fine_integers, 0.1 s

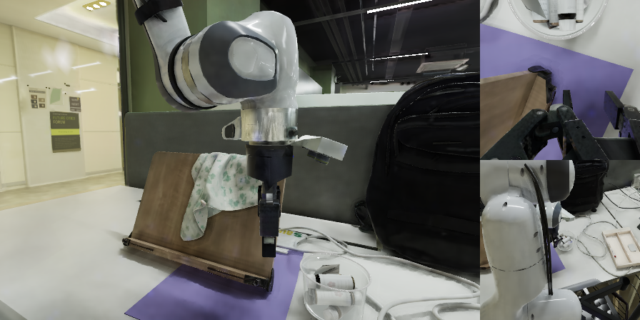R 454 -197 130, 1 -2 -100, -94 -35 0, 40. Camera 82 -327 316, 89 44 -12, 45 -89 1
45395,-19717,12970,25706,-17821,333,3957

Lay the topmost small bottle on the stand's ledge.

48185,-24159,13041,26187,-17305,126,4000
